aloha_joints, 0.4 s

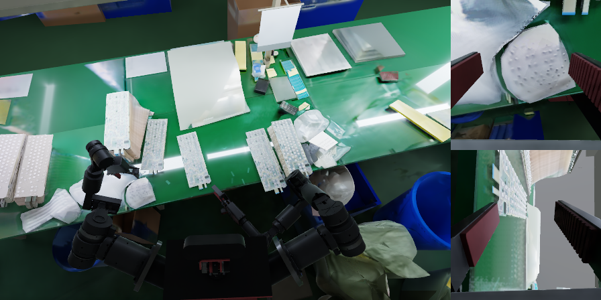R joints -53 88 -9 -106 -55 91 7, 310 19 61, 79 60 -15, 12 8 99, 61. L joints 49 71 -96 -114 -48 142 -48, 381 458 119, 3 -2 -100, -3 -100 2, 86. Camera -92 -31 1312, 45 -1 -89, -4 -100 -1
[0.863, 1.244, -1.668, -1.986, -0.844, 2.476, -0.845, 1.00, -0.923, 1.539, -0.155, -1.852, -0.967, 1.584, 0.126, 0.71]

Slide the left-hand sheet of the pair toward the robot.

[0.863, 1.244, -1.668, -1.986, -0.844, 2.476, -0.845, 1.00, -0.870, 1.507, -0.083, -1.880, -0.837, 1.526, 0.101, 0.59]
